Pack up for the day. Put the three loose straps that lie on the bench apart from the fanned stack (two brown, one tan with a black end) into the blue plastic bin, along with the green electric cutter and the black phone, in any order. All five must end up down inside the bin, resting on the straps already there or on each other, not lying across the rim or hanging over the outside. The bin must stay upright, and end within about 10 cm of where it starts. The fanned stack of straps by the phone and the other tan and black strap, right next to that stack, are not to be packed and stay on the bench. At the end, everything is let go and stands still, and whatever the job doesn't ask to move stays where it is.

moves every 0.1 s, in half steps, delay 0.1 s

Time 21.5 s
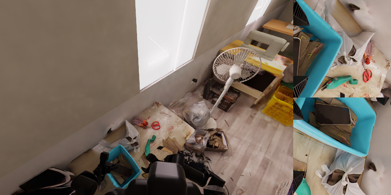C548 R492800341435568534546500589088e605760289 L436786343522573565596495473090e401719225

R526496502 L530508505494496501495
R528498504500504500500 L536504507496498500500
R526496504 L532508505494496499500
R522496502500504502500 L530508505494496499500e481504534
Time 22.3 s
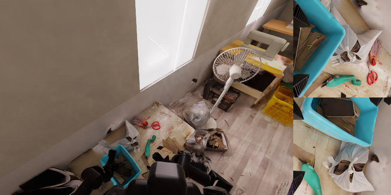C548 R503799344437568537550500586088e612758284 L446789345516578560598495481085e395724239

R522496504500504500500 L526508506496496500500
R524498504 L528508504494496499495
R524498502500502502500 L528508506494496499495
R528498504500504502500 L532508507496496500495
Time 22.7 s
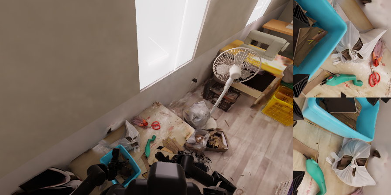C548 R509799345438568539553500585088e616756282 L451791346513581557599495485084e393725247

R528496504 L530510507494496501500
R524496504500504500500 L528508502494498499500
R522496504 L526506506496496500500
R524496502500502500500 L528510504494494501500
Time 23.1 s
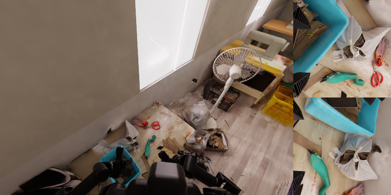C548 R514799346439568540555500584088e620753280 L457793347511583555599495489080e391726257

R528496504500504500500 L530510507494496501500
R526496504 L530508507496498500500
R522498504502502502500 L526506506496496500500
R524498504502504502500 L528506506494496499495
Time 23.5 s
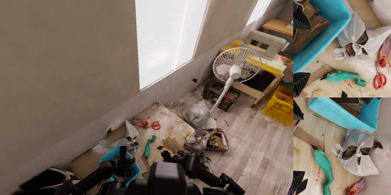C548 R519799347440568542557500582088e623751278 L461795347508585552600495492080e391728265

R526498502 L531506509496496500495
R526496504500504500500 L531508509496496500500
R526496504 L534508505494496499500
R522496502 L530506507496496500500
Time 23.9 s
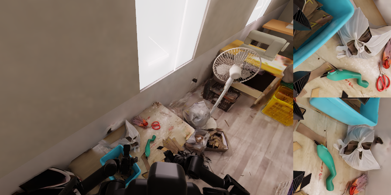C548 R525798349441568544559500581088e627748275 L467797348505588548600496497076e396737271

R524498504500502500500 L530506507496496498500
R524498502500504500500e510494483 L530508507494496499500e524528528
R526498502e510494481 L532508507494496499500e523526532
R526496502500504502500 L531508509494496499500
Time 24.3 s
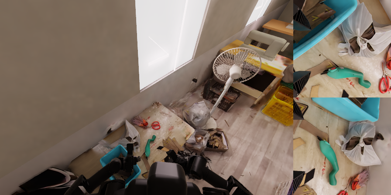C548 R531798350442568545561499579088e630746273 L472799349503590544600496501076e401745275

R524496506 L530506507496496500500
R524498504500504500500 L530506507496496500495
R526498504 L530508505494496499495e519514530
R528500504500504500500 L532508505494496499500e519510536
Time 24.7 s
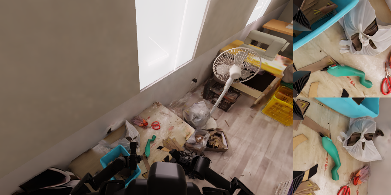C548 R536798351443567547563500578088e633743270 L477801350501591541600497505074e407750280

R528500504 L530508507496496502500
R526502504498504500500 L530508505496496500500
R526500506 L528508504494496499500
R528498506500504500500 L526510506494496501500e499472562
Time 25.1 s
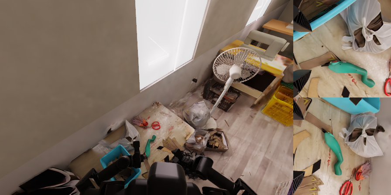C548 R541797352444568548565500576088e636740268 L483803351500593537600497509072e409751287

R530500505 L525510508496496502500
R530502505500504500500 L526512506496496502500
R526502504 L524510506496496502500
R526500504500504500500 L522512506494496499494
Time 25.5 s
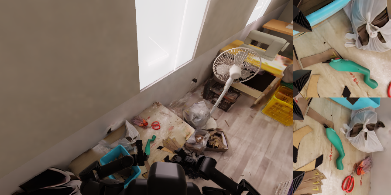C548 R547797353445567549567500575088e638736266 L487805352497595533599498513072e410747298

R528500504 L522518506494496499494
R530500505500504500500 L522522504494494499495
R530500505 L524520502494494499500
R526500504500504500500 L520516504494496499500
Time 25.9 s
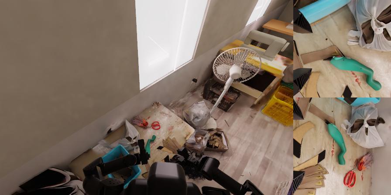C548 R552797354446567551568500573088e640733265 L491809353496596529599499517067e413747303

R526502504 L516518503494496499500
R526502504498504500500 L514524503494494497500
R530500505 L514528501494494497500e512494521
R530498507500504500500 L512528499492494499500e512490525
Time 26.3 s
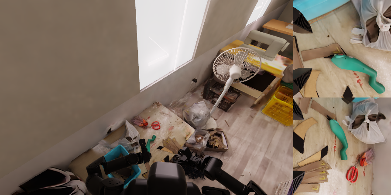C548 R557797355447567552570500571088e642729264 L493813354496597524598499521067e417748305

R526502504e505492488 L510520503496496500500
R526502504500504500500e503492488 L512522503496496498495
R528500504 L508528501494496497495
R530500505500504498500 L508530499494494497495e509496515
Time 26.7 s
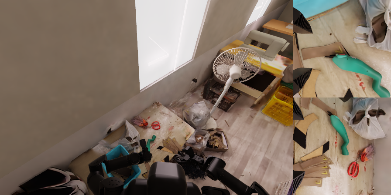C548 R563797357448567553572500569088e644726262 L495819354496598519597499526065e419747309

R530500505 L508530499494494497500e509492517
R524500504500504500500 L508522501496498500500
R526502504 L506524501496496500500
R526502504500504500500 L508526501494496497500
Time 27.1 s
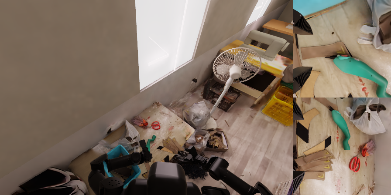C548 R569796358450567555574500568088e645722261 L496825354496599515595499530062e421747311

R530500507 L508530499494496497500
R530500505500504500500 L508528499494494497500e511496513
R526500504 L508526497494496497500e509494515
R526502502498502500500 L506522505496496498495
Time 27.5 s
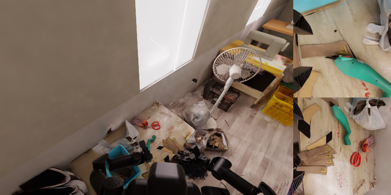C548 R574796359452567556576499566088e646718261 L497831353497599510594499534062e423748312

R528500504498504500500 L508526501494496497495
R530500507 L508528499494496497500
R528502504500504500500 L508528499494496497500
R526502504 L506526499494496497500
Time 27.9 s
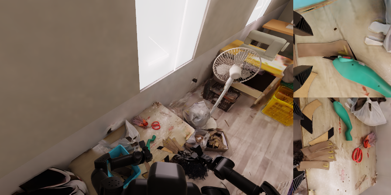C548 R580796361453567557577500564088e647714261 L497836354498600507593499537058e425748313

R526502502 L508524499496496498500e513498511
R524500504500504500500 L508524499496496498500e513498513
R524502504 L506522503496496500500
R520502502 L506520503496496500500
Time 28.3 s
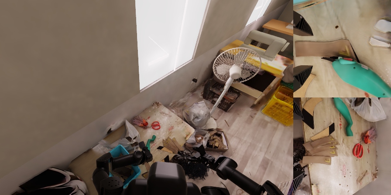C548 R585796362454567558579500562088e648711261 L498841353499600503591499541057e427749314

R520500502500502500500 L508518501496498498500
R518500502 L508518499496498498500
R514502501 L506514499
R512502501500502500500 L506506499
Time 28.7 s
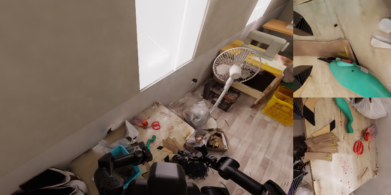C548 R588796362455567559579500561088e649708262 L498845354500600500590500543057e430750314

R512500501 L506500499
R512500501 L506500499
R510502501 L506500497
R508502501498502500500 L504500498e501490510
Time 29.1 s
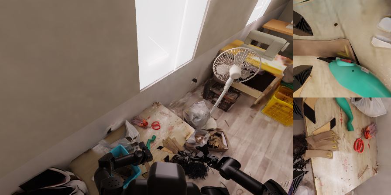C548 R591796363455567560580500560088e649706262 L499845354500600500590500543057e430750314

R508500501 Le501490512
R508500501 L500496504
R508500501
R508500501
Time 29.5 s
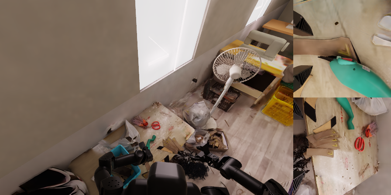C548 R593796363456567560581500559088e649705262 L499845354500600500590500543057e430749315

R508502501500502500500
R506502501
R506502499
R508502499
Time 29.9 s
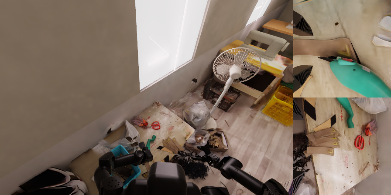C548 R595795364457567560581500558088e649705263 L499845354500600500590500543057e430749316

R508502499
R506504499
R504504498 Le501492508
Le501492508
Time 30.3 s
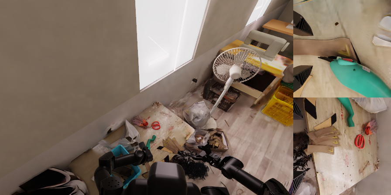C548 R596795364457567560581500558088e649704263 L499845354500600500590500543057e430749316

R498502498
R496502496
R498502496
hold
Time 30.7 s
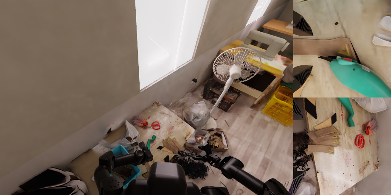C548 R596796364457567560581500558088e649704263 L499845354500600500590500543057e430748317

hold
hold
hold
L500504500
L500508498
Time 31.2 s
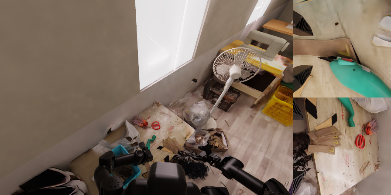C548 R596796364457567560581500558088e649704263 L499845354500600500590500543057e430748317

L498510498
L498510496500502500500
L500510496
L500510496498504500500
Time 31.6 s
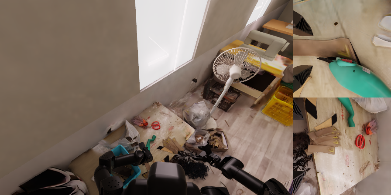C548 R596796364457567560581500558088e649704263 L499847354501600500590499543057e430748317

L500510498
L500506498
L502506498
L502508498500502500500
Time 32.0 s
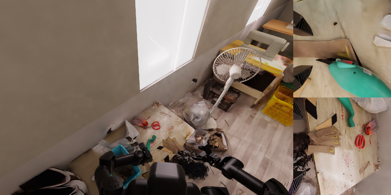C548 R596796364457567560581500558088e649704263 L498848353501600500591500542057e430748317

L500510496
L500510496500504500500
L500508496
L500506498
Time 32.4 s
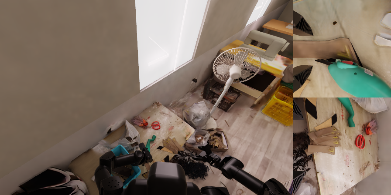C548 R596796364457567560581500558088e649704263 L498849353501600500591499540057e431748316

L500508498
L500510496500502502500
L501510494
L502508496500504500500
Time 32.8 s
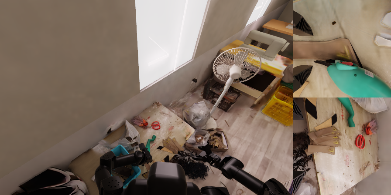C548 R596796364457567560581500558088e649704263 L498851353500600500592500540057e431749316

L500508498
L500508498
L502508498
L502508498
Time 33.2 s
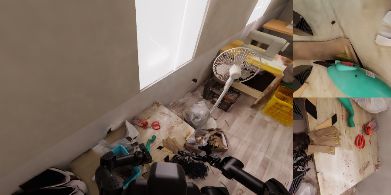C548 R596796364457567560581500558088e649704263 L498852353500600500592500539057e431749316

L502508498
L502508498
L502508498
L502508498
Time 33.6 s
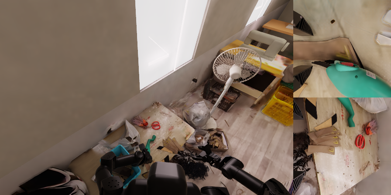C548 R596796364457567560581500558088e649704263 L498853353500600500592500539057e432749316

L502508498
L502508496
L502508496
L500500500
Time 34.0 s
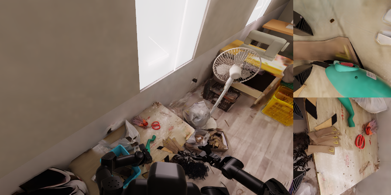C548 R596796364457567560581500558088e649704263 L498854353500600500592500539058e433749316

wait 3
L500500500500500500491
L500500500500500500491
L500500500500500500486
L500500498500500500489
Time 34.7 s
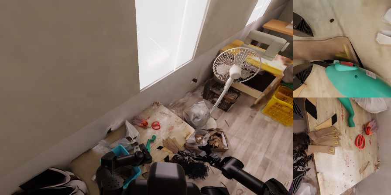C548 R596796364457567560581500558088e649704263 L498854353500600500592500539052e433749317

L500502498500500500484
L500502498500500500487
L500502498500500500460
L500500496500500500460
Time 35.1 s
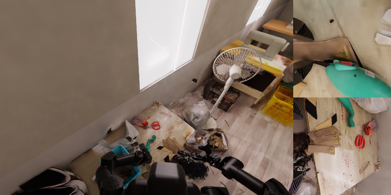C548 R596796364457567560581500558088e649704263 L498853353500600500592500538040e432749316

L500498496500484500462
L500496496500470500462
L503496494498462498462
L502496496498460498490
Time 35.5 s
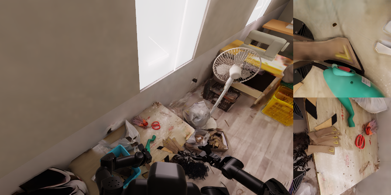C548 R596796364457567560581500558088e649704263 L498852353500600501586500552040e432750315

L502470496500478500490
L507442495
L506436501
L501444506
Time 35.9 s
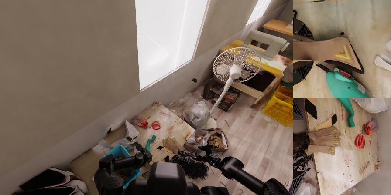C548 R596796364457567560581500558088e649704263 L497845352500600500578500563040e430751313

L504470502
L502490504
hold
hold
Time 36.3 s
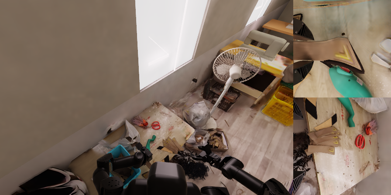C548 R596796364457567560581500558088e649704263 L498840353500600500578500563040e427749313

L496476498
L490452497
L488432499
L486422497
L486418495
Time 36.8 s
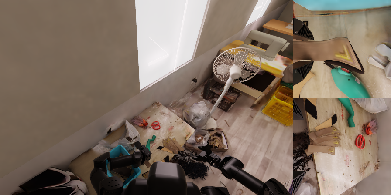C548 R596796364457567560581500558088e649704263 L495830351500600500578500563040e423746313

L486418497
L484420495e467454513
L480420494e467448515
L467424491
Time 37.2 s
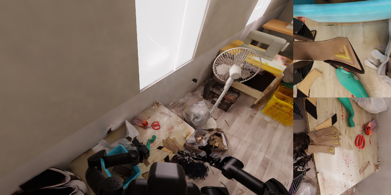C548 R596796364457567560581500558088e649704263 L491814350500600500578500563040e416739314

L459432486
L451446482500498500490
L450456480e452446480
L459474482e461450485
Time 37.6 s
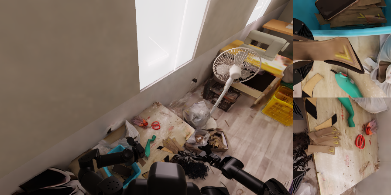C548 R596796364457567560581500558088e649704263 L482801346500600500578500563040e407730311

L469486491
L475494490
L475494488
L481494490
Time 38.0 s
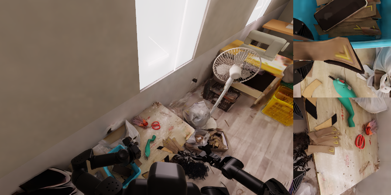C548 R596796364457567560581500558088e649704263 L475799344500600500577500563040e400723308

L481496490e485472491
L477498488e483470488
L471498489
L475500490
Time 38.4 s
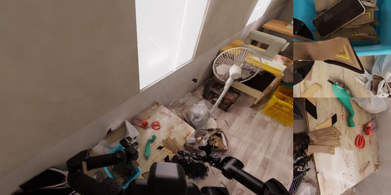C548 R596796364457567560581500558088e649704263 L470798342500600500577500563040e397718304

L481500490
L479502488
L477504486
L473506486
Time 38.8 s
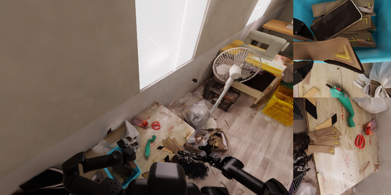C548 R596796364457567560581500558088e649704263 L466798340500600501577500563040e394715300

L475506486
L479506488
L481508488
L479512488
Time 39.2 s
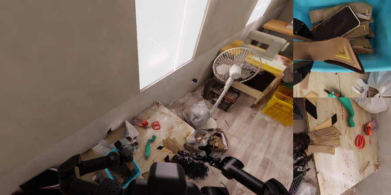C548 R596796364457567560581500558088e649704263 L461799338500600500577500563040e391713295

L475514486
L475514488
L479512490
L481516492
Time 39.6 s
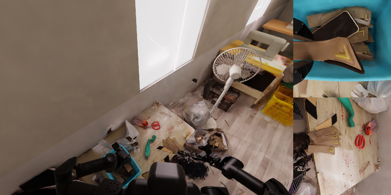C548 R596796364457567560581500558088e649704263 L456801336500600500578500563040e389711291

L481522492
L479524492
L479524490
L483520492
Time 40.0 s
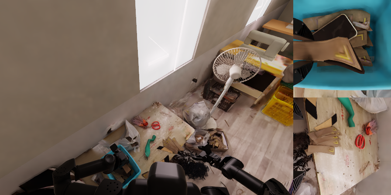C548 R596796364457567560581500558088e649704263 L453805335500600500578500563040e388710289

L485522493
L486526495
L487528493
L487528493
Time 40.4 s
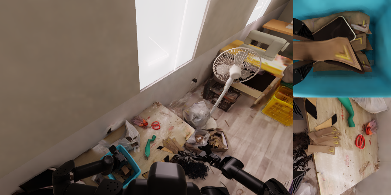C548 R596796364457567560581500558088e649704263 L450809334500600500577500563040e388710287

L488524495
L492524495
L494528495
L494532495
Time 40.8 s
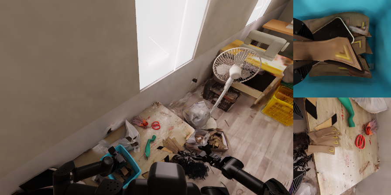C548 R596796364457567560581500558088e649704263 L448814333500600500577500563040e388711287

L494532495
L496522496
L496522496
L496528498
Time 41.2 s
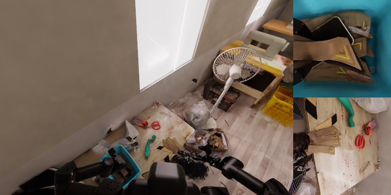C548 R596796364457567560581500558088e649704263 L447819332500600500577500563040e388712288

L498524496
L498518496
L500516498
L500510498498500500514
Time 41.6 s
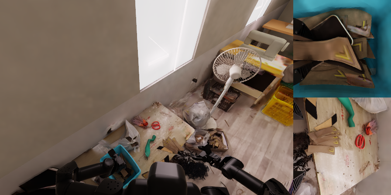C548 R596796364457567560581500558088e649704263 L446823332500600500577500563040e389714289

L500504500498500500514
L502502500500500500512
L502500502500500500505
hold
